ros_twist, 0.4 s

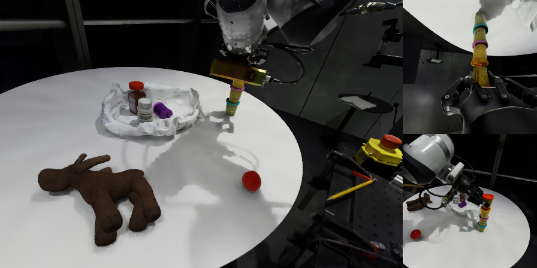R 567 -147 201, 27 -82 -50, 95 31 -1, 43. Camera 287 464 351, 45 -69 -57, -78 -61 13

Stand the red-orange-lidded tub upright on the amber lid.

twist: {linear: {x: 0.000, y: 0.001, z: -0.002}, angular: {x: 0.00, y: 0.00, z: 0.00}}
gripper: {position: 0.003}
